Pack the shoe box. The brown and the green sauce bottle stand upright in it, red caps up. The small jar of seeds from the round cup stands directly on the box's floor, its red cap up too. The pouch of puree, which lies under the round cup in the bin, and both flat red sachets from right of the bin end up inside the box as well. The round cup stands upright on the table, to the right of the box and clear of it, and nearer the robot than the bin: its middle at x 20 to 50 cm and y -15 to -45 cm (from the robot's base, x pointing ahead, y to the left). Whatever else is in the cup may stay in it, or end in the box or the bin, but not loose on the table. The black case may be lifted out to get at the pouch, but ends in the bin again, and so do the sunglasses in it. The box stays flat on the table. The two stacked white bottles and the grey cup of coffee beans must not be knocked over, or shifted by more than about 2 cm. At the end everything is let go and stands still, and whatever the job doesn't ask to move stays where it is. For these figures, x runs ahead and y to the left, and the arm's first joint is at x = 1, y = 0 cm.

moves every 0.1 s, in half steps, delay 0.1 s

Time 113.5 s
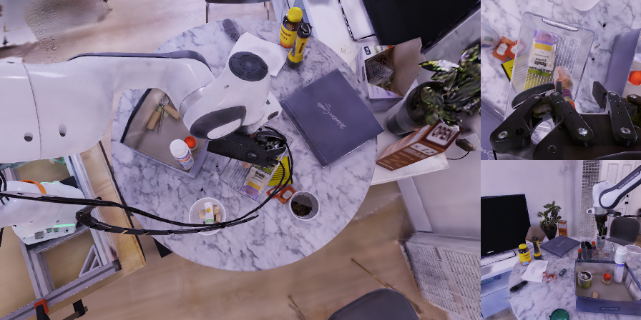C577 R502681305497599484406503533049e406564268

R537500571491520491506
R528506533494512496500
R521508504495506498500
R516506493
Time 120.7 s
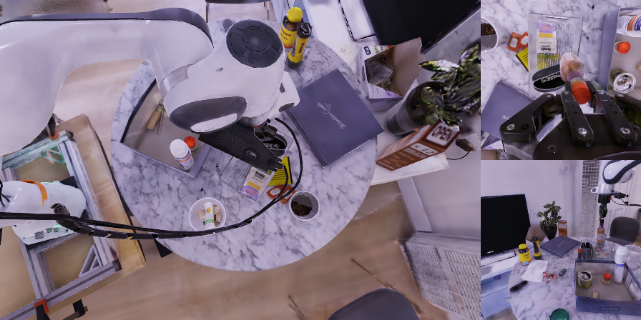C577 R502649303500600501410499545025e391555265

R363492575499518498490
R351534583497518499490
R348552586498520496490
R362558593499520492490
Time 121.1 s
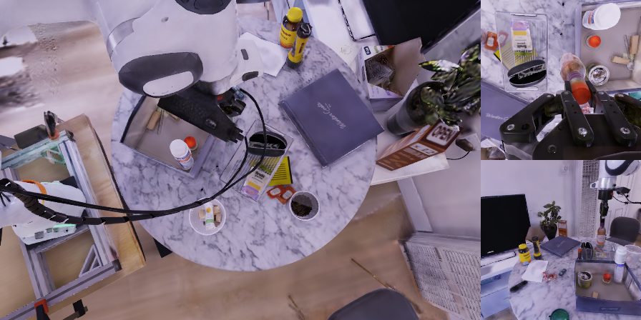C577 R481649318496600502413496549025e379550268

R375560598498520490490
R391562608498520490490
R404564618500520491490
R419568627502520490490
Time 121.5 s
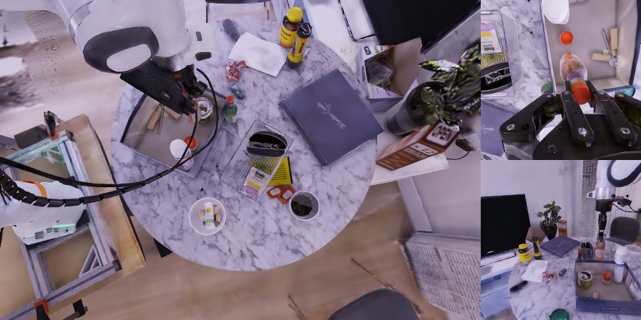C577 R460659335497600500417497555025e371549271

R428572633503520492490
R440574635503518492490
R446578638502518495490
R471588601503514497490
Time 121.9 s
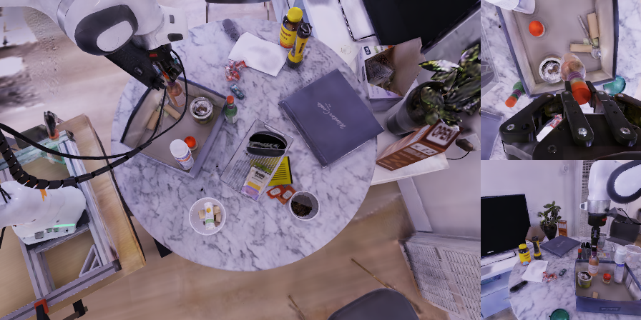C577 R446669354499600500421499561025e374550275

R493596567505510496490
R515600537505508498490
R521604523505506498490
R518604516503506497490
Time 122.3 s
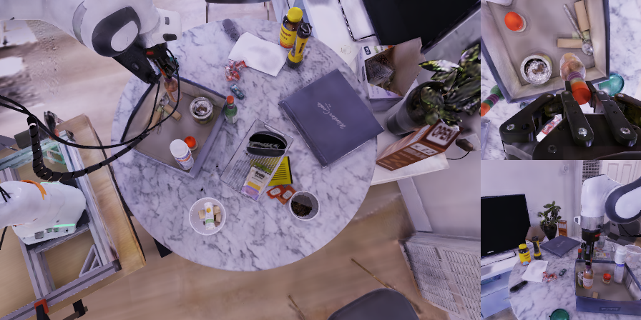C577 R444682360499600500423499563025e384554278

R511600515503504497490
R504582514505504496490
R501564513505504496490
R503540512504504494490
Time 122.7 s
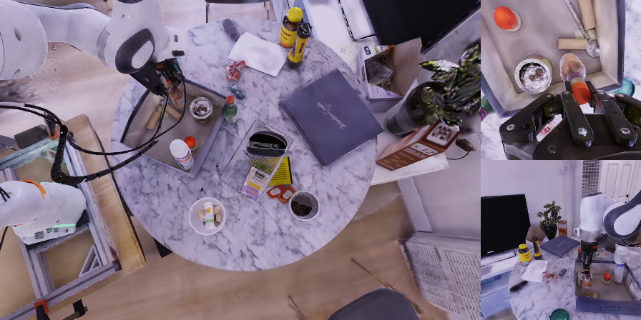C577 R444694359497600500423498564025e392558279

R506522513503502492490
R508510512503502492490
R508506512501502493490
R508506512502502495490
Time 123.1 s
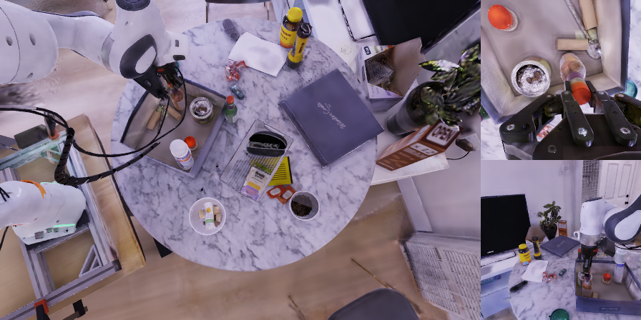C577 R443696360498600500423498564025e394559280

R507506510502502495490
R507506510502502495490
R503506507
R502506504
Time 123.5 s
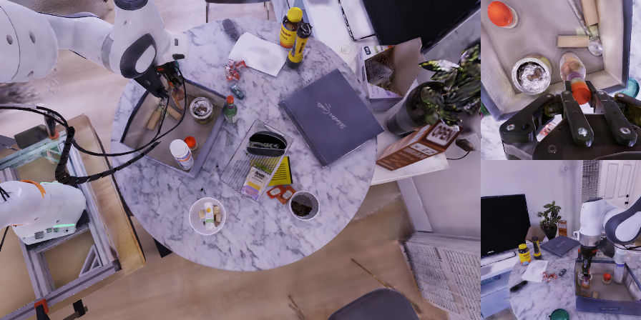C577 R444697361500600501424500565025e394559280

R501504502
hold
hold
hold
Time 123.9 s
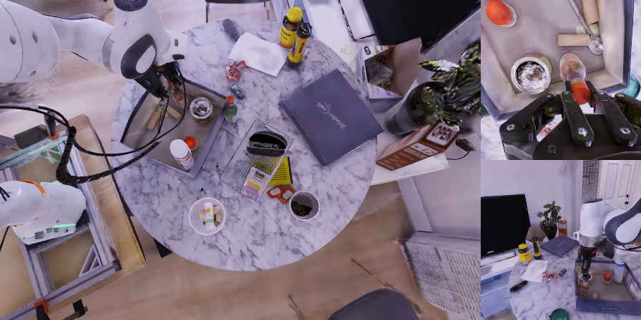C577 R444697361501600501424500565025e394560281

hold
R500500500500500500525
R500500500500500500525
R500500500500500500525
R499500498500500500517
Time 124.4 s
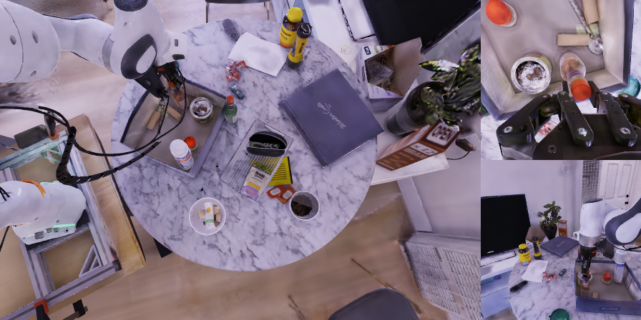C577 R445697361501600502424500565042e394560281

R499500498500500500508
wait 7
R499470498
R499440498
R509400485499522503500
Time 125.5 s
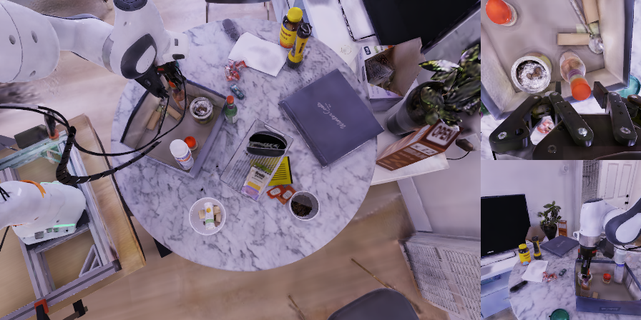C577 R445696362502600502424500565050e392558280

R517370470498540505500
R550396431498552505500
R576434400498556505500
R592476377499558507500
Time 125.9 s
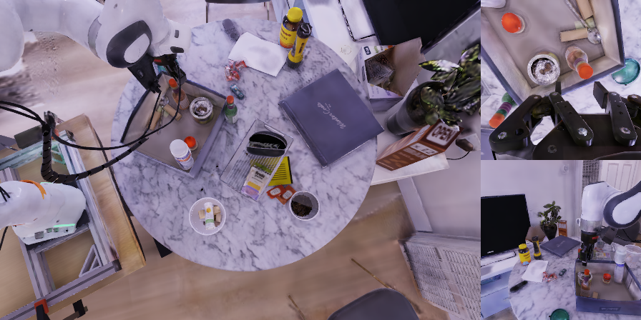C577 R453680355502600502441500580050e386554276

R598504368500558509500
R598514368500558511500
R597516375502558510500
R598518386502558510500
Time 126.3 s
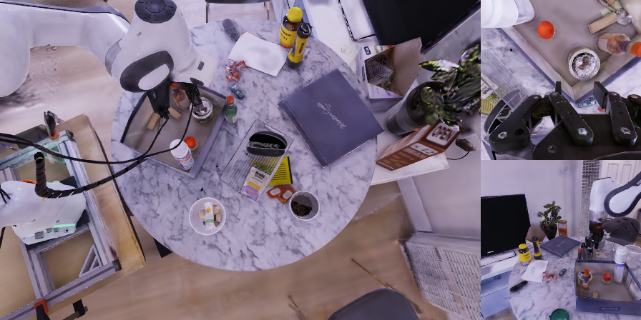C577 R470680333502600501467500594050e387554272

R604522394504558509500
R608526399505560511500
R612532399505560511500
R615540400503558512511
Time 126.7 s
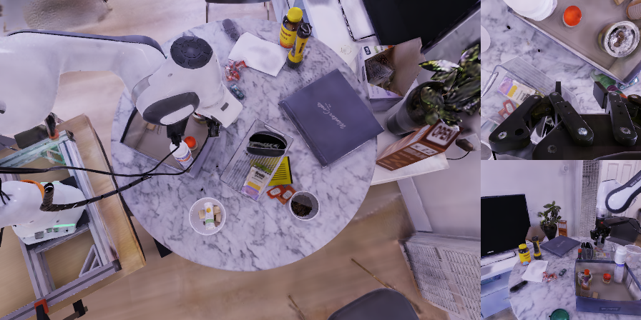C577 R486682314502600501497499600050e393556268

R618546401503558512511
R620552402503558512517
R622556401503558512508
R622560401503558512515
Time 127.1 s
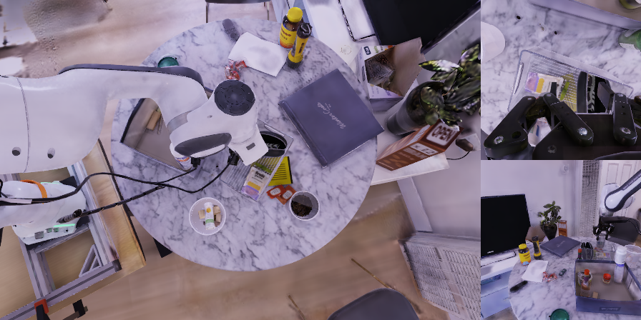C577 R503688296501600502527498596069e404563264

R625564402503558512507
R626566404503558512514
R626568406503556512507
R615564420505552511511
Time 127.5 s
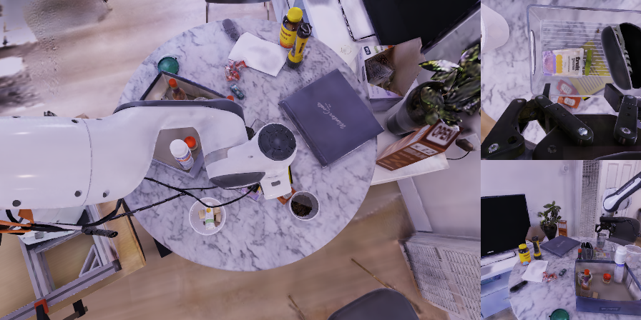C577 R521695278499600501554500584084e416573260

R603560432505546511505
R571546463506532508500
R542532490506518508500
R519520509505508506500
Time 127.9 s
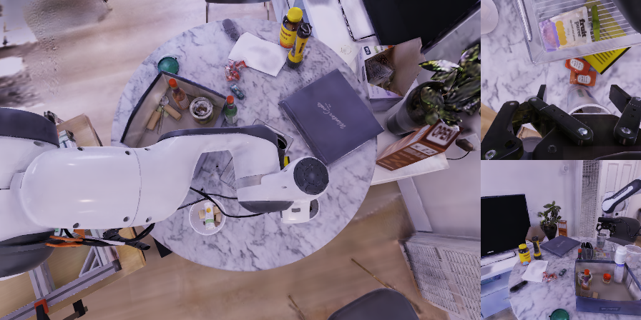C577 R533701267498600501569500572089e425584258

R507512515505504506500
R501508517505502506500
R498510516505502506500
R499510513505502506500
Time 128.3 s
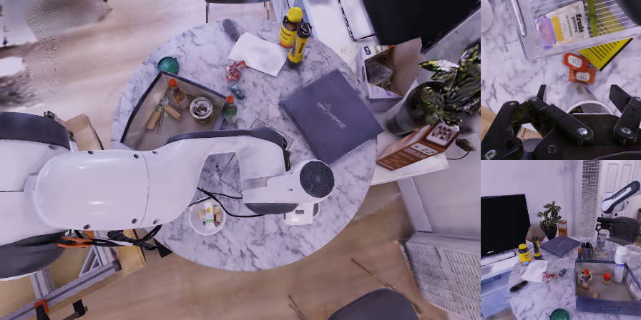C577 R534701268497600502570501571089e426586257

R500510509
R502508504
hold
hold
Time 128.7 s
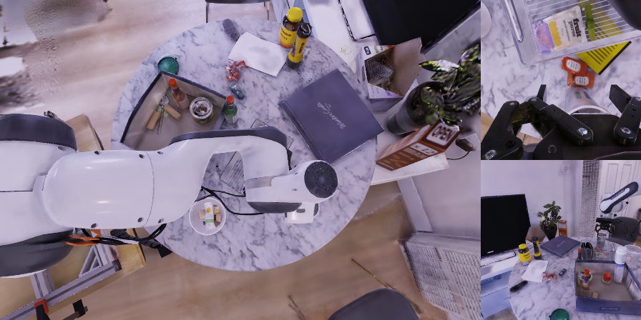C577 R534703269495600504571501571089e427588258

hold
R497496499
R497496499
R496498500
R496498500
R496498500
R496498500
R496498500
R492526501
R487554501
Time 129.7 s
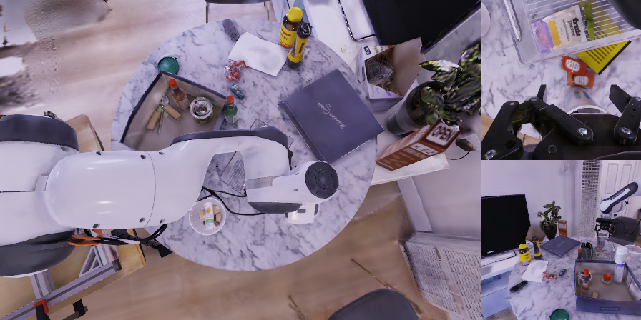C577 R534703269495600504571501571089e428589258

R488588503
R495612502
R500626504
R503630503499500494500
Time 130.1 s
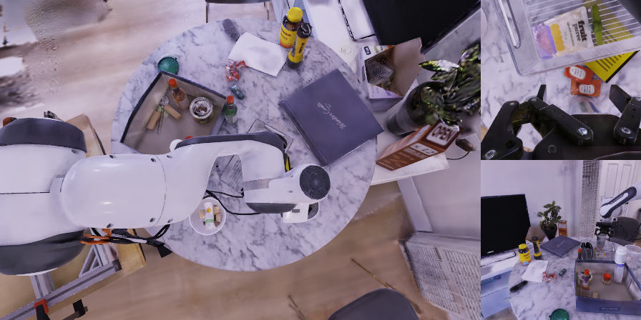C577 R531716270493600505571502571089e430594258

R507618501497500493500
R511604500497498493500
R514578496497498493500
R519558494495498494500
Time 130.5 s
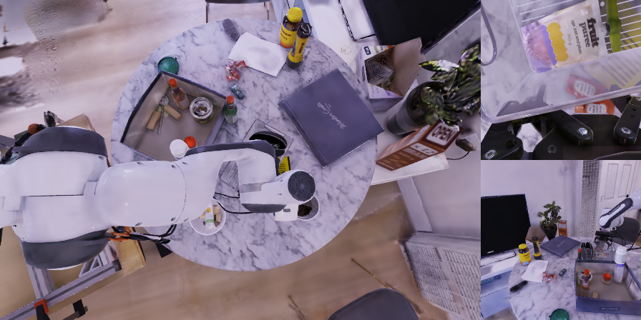C577 R529732271493600506571501571089e433601258

R522534490495498494500
R523520492495498494500
R523512492495498494500
R520510491495498494500
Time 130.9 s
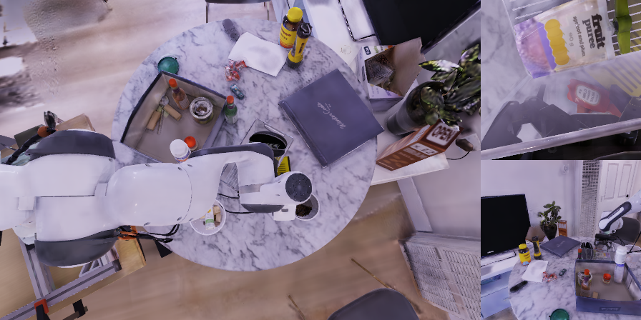C577 R529735271493600506571501571089e434604258

R518510492495498494500
R514512492496498495500
R508510494
R505506498
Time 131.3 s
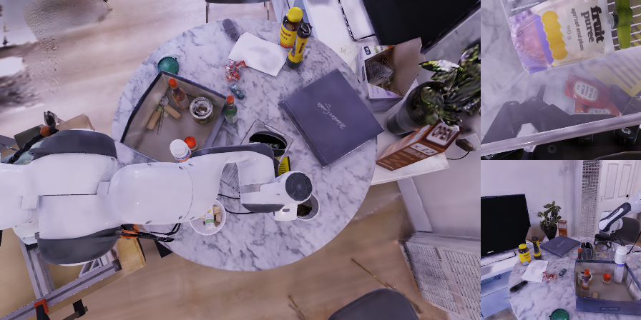C577 R531736270495600504570500571089e434605258

R504502498
hold
hold
hold
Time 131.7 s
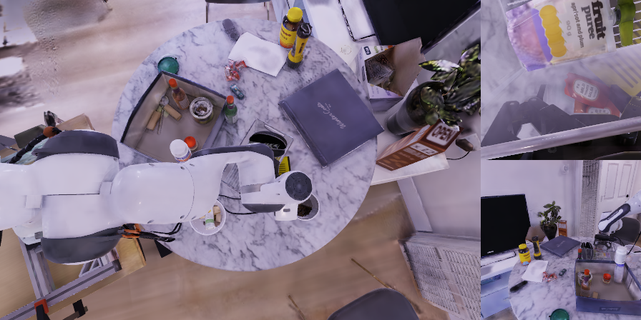C577 R532736270496600504570500572089e435606258

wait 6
R500500500
R500502500
hold
hold
R500502500500502500460
R500502500500502500460
R500502500500502500460
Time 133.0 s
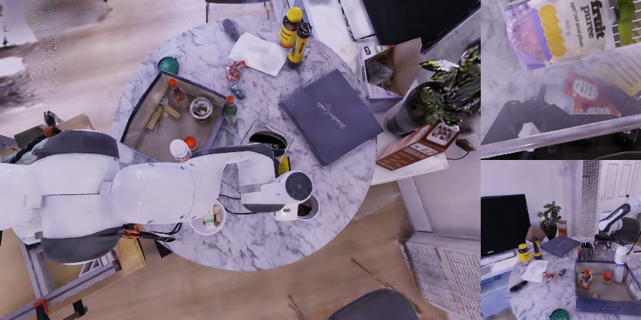C577 R532736270496600504570500571076e435606258

R502502499500500500460
R502502499500500500460
R502500499500500500460
R497504499501500502460
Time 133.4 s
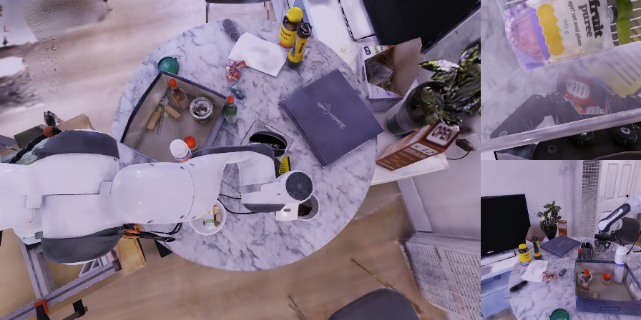C577 R533736270496600504570500571044e435606258

R496506500501500502460
R496506500501500502460
R496506500501500502460
R496506500
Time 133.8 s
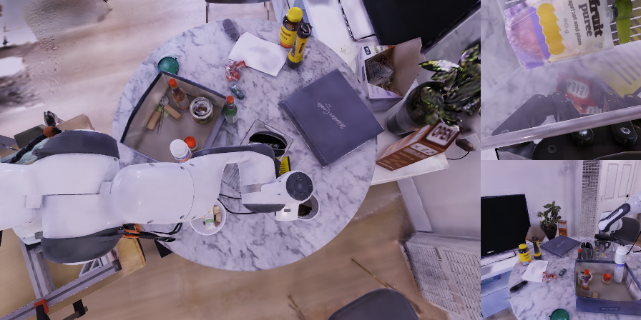C577 R532736270496600504570500571043e435606258

R496506500
R496506500
R496506500
R497484499
R497464499
R499442498
R504422498
R504424498
R502434499
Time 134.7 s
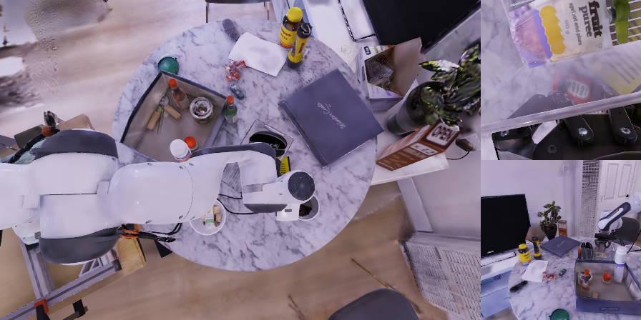C577 R533732270495600503570501571043e434605258

R500452500
R496464502
R495468502
R496468502
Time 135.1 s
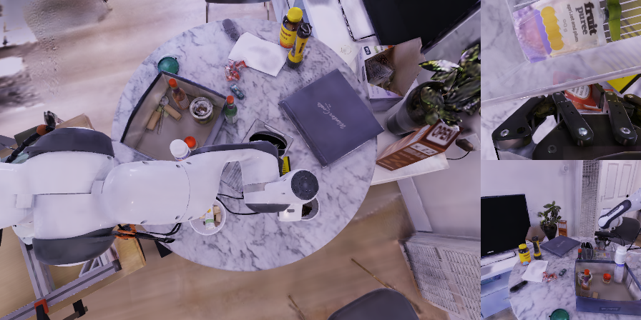C577 R533730269495600503570501571043e434603258

R495470502
R493476503
R491486504
R494496505
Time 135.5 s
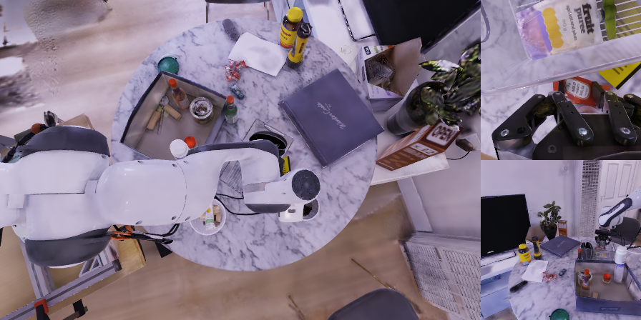C577 R533726269496600503571501571043e433601258

R495502504
R499504503
R503504501
R506502499
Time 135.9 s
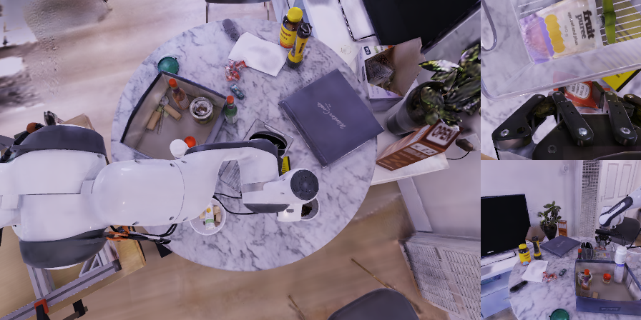C577 R532726270495600504571501571043e432599258

R506502499
R506502499
R507502501
R507502501
R507502501
R507502501
R506502499
R508470499
R508436499
R507384497
R502342495
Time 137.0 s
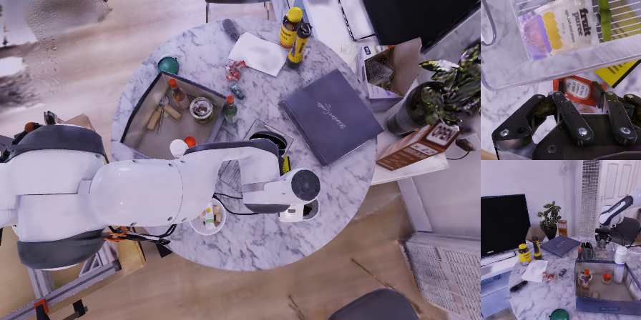C577 R534720270497600504570499571043e431596258

R484320507497500503490
R469314523
R433368570497502503490
R402422608498504505490
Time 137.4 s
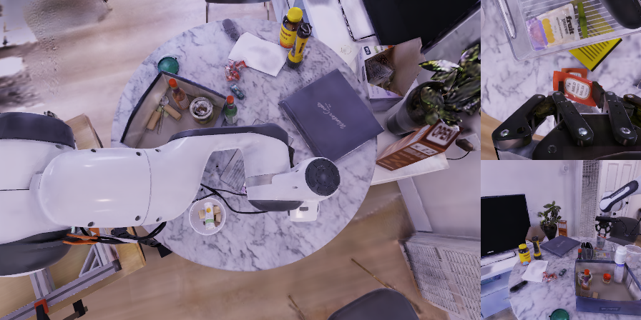C577 R536693273499600505570497572043e425585259

R377472637496506506490
R370496649494506505490
R367502643494508501490
R366500635493508499490
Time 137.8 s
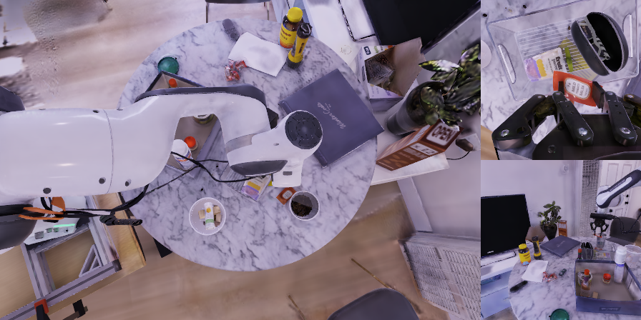C577 R521690297496600505569498572043e417575266

R357498615493508499490
R349498603493508499490
R337502582492508497490
R329504568494508496490
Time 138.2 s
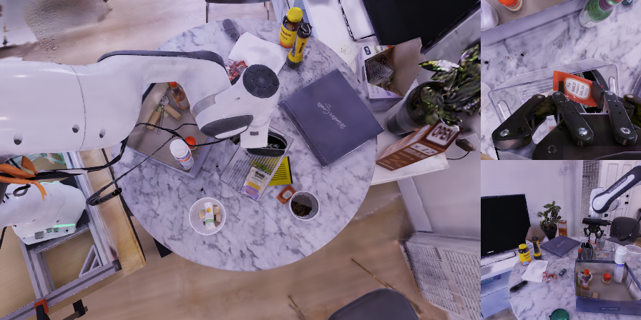C577 R501692318496600505569499572043e408567272

R318508549494508496490
R311510533494508496490
R308512516494508496490
R305512507496508495490
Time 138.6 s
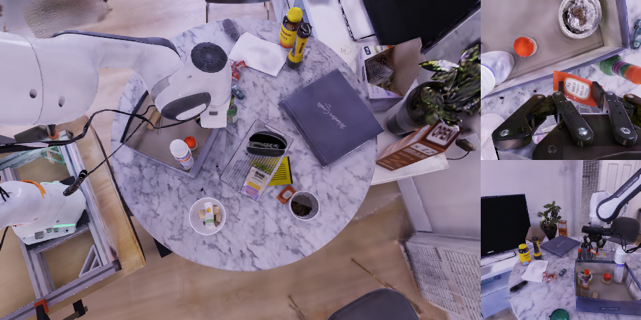C577 R475695328496600504569501572043e397560275

R306514502496508495490
R307516501498510495490
R339552498498510495490
R370588495498508495490
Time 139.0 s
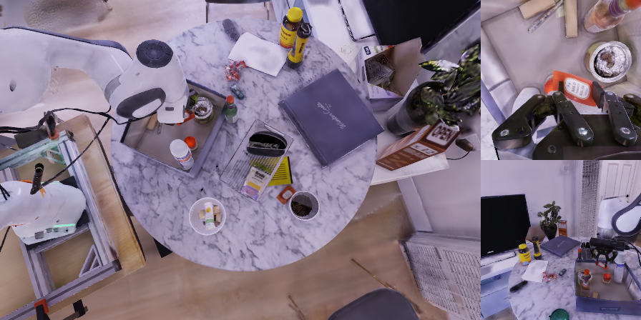C577 R447700332496600503570501571043e388555276

R423630489498508495490
R463660490498506496490
R490656493497506499490
R502646499498506501490
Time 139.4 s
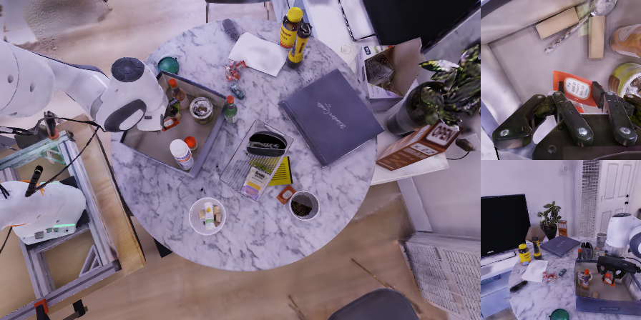C577 R436718330498600503571499571043e393559281

R509612505
R514580511
R516548510
R515524509
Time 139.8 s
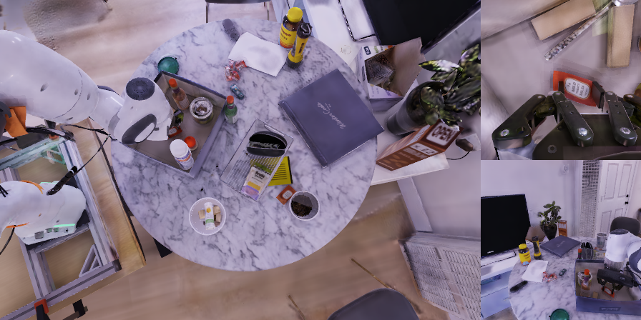C577 R436733330497600503571500570043e403568287

R514510507
R512504503
R510504502
R507504501
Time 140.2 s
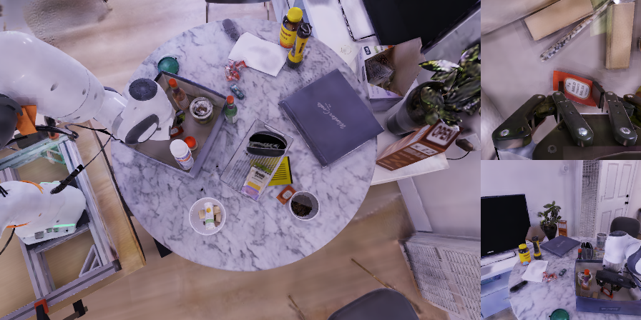C577 R437733330497600503571500570043e404570289

R505504502
R503504503
R503504501
hold
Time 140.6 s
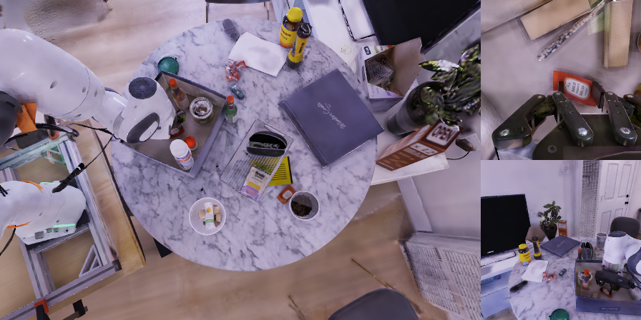C577 R437734331498600502572500569043e404570290

hold
hold
hold
hold
R500498500500500500516
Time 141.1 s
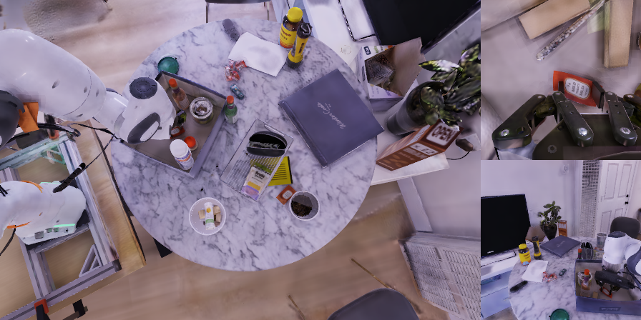C577 R438734330498600502572500569043e404570290

R500498500500500500516
R500498500500500500516
R500498500500500500510
hold
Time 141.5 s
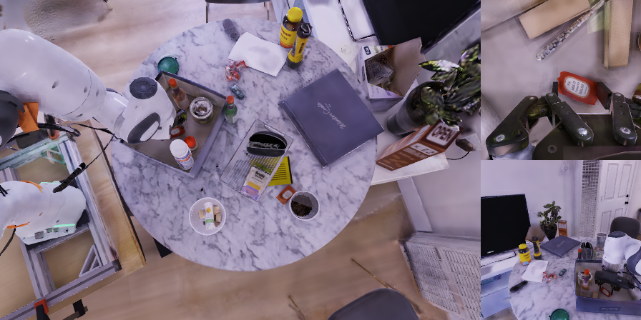C577 R438734330498600502572500569059e404570290

R498500501
R497500499
R497500499
R497500499
R497500499
R499500498
R499500498
R498468501
R498436501
R497384499
R494340492496500500500
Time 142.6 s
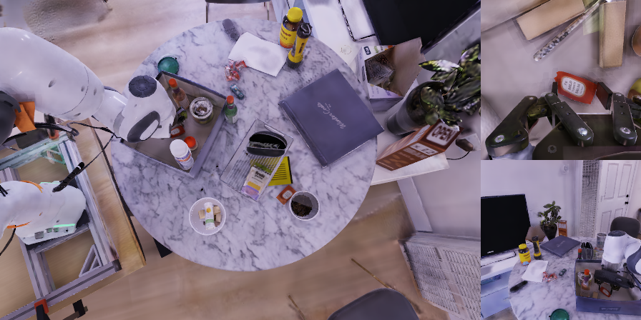C577 R438730333499600503573499569058e400566287

R494310481494496496500
R492296473491494495500
R501300462490494493500
R513306457490494493500
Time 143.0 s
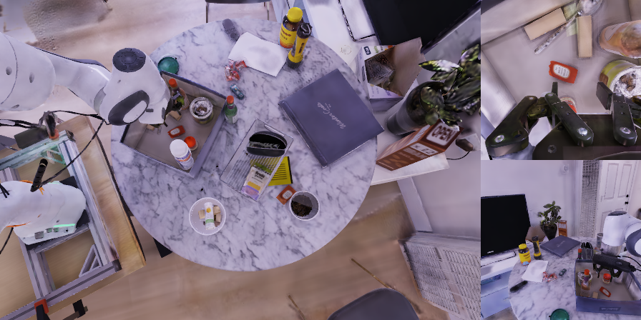C577 R441703334502600500573499569058e384555278

R546328446491494495500
R574350440492494497500
R606378439496494500500
R629400440496494502500
